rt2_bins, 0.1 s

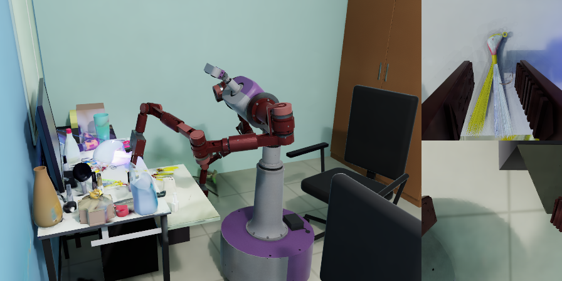R 319 -406 -488, 15 -2 -99, 2 -100 2, 92. L 761 -17 42, 26 2 -97, 7 -100 0, 31. Base. Camera 869 1752 801, -27 -90 -34, -96 28 0

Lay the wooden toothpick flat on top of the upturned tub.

0 128 128 128 128 128 128 0 123 132 135 129 128 128 173 128 128 128
